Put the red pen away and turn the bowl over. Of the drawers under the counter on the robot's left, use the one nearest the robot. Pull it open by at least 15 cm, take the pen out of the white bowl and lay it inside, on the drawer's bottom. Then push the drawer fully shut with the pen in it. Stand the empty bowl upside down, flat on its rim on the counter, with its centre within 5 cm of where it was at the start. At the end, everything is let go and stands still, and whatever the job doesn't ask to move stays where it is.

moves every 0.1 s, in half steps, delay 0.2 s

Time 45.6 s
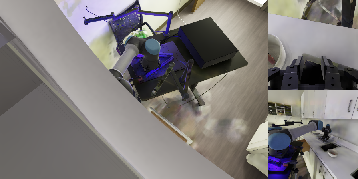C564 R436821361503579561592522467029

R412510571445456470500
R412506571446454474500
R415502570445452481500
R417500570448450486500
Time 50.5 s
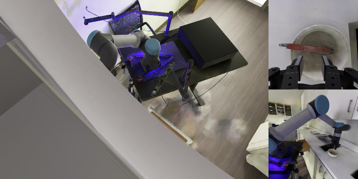C564 R403822390499600500557500418029

R499510504501594498500
R499510504501592498500
R499510504502590501500
R499510502502588501500
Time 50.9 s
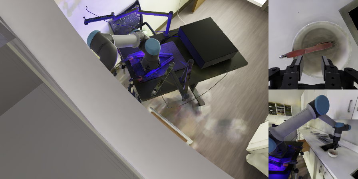C564 R402822391500600500522500402029

R499512502502586501500
R501512503501584498500
R501512503501580498500
R501512503501576498500
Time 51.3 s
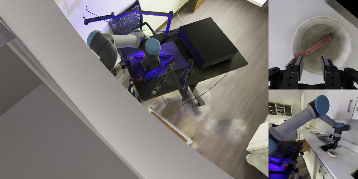C564 R402822391499600500485500401029

R501512503501572498500
R501512503500568500500
R501510503500564500500
R501510503500558500500
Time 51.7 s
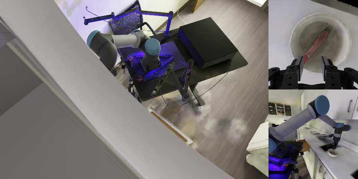C564 R402822391500600500454500411029

R500510504501554498500
R499508504501548498500
R499508504501540498500
R499508502501534498500
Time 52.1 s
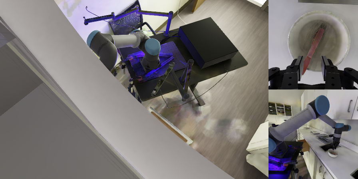C564 R402823391500600500433500426029

R499508502500526500500
R501508503500518500500
R501508503500512500500
R501506503500506500500
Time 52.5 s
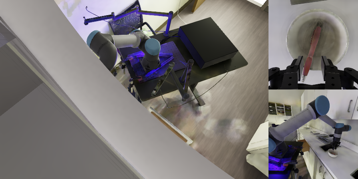C564 R402823391500600500423500436029

R502504501
R500504500
hold
hold
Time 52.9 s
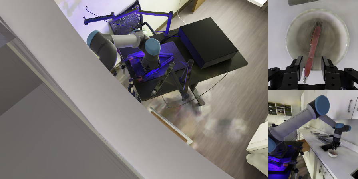C564 R402824392500600500420500439029

hold
R499522502501510498500
R497568501501528498500
R497614503501548498500
R498626506500552500500
R499602504500542500500
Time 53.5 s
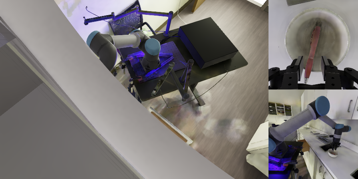C564 R402826392500600500418500443029

R500570504500528500500
R501540503500516500500
R501522503502508501500
R501512503
